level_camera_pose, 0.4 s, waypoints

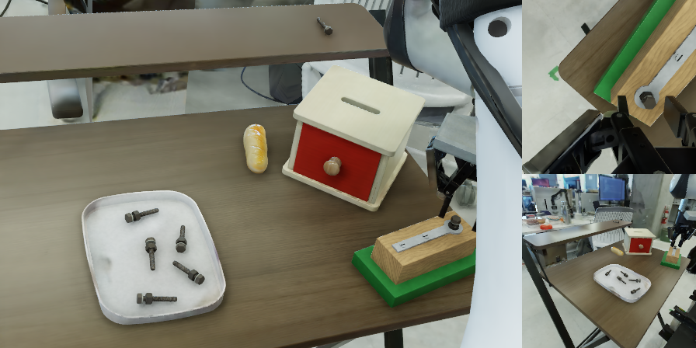R 346 613 715, 0 100 2, -91 -1 42, 41. Camera 690, 9 63 77, 99 -15 0
R586653429500600502409499542041

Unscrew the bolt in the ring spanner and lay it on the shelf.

R585653428501600500448501586040
